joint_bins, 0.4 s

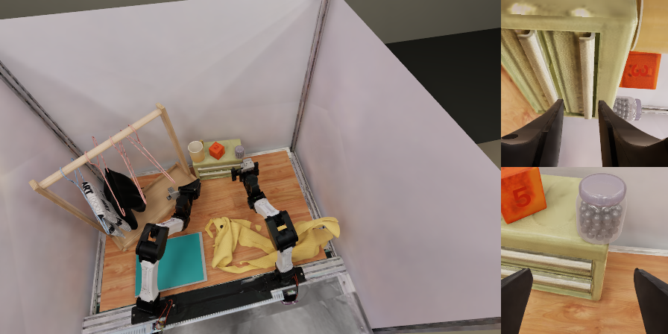R joints 12 104 63 40 6 1, 542 -215 219, 100 10 -2, 10 -100 0, 87. L joints -26 129 72 52 -13 -90, 555 31 127, 97 -23 -9, 9 -3 100, 28. Camera -198 -96 1334, 54 -12 -83, -22 -98 0

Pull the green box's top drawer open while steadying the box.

128 129 127 131 129 127 254 128 128 128 128 128 128 78
